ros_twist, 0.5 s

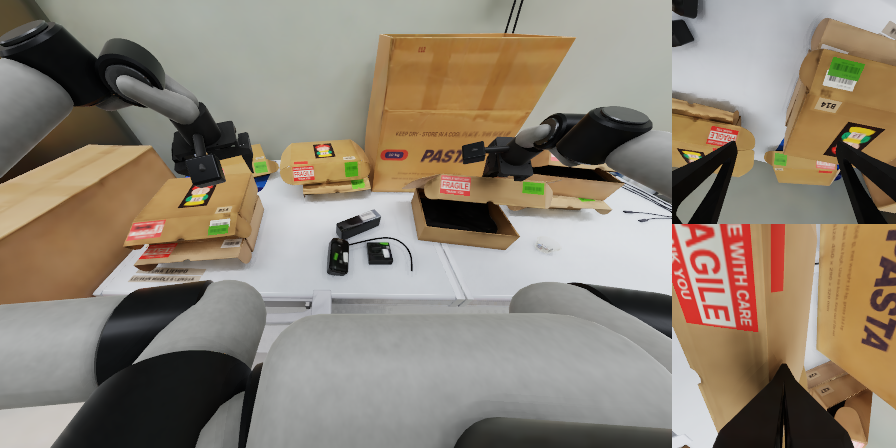R 511 -351 208, 44 -7 -89, 89 -13 45, 0. L 430 293 271, 27 1 -96, -33 94 -8, 89. Base. Camera 63 60 488, 70 0 -72, 0 -100 0

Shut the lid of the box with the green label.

right_twist: {linear: {x: -0.077, y: 0.014, z: -0.107}, angular: {x: 0.02, y: 0.03, z: 0.01}}
right_gripper: {position: 0.000}
left_twist: {linear: {x: 0.000, y: 0.000, z: 0.000}, angular: {x: 0.00, y: 0.00, z: 0.00}}
left_gripper: {position: 0.089}
cmd_vel: {linear: {x: 0.000, y: 0.000}, angular: {z: 0.000}}
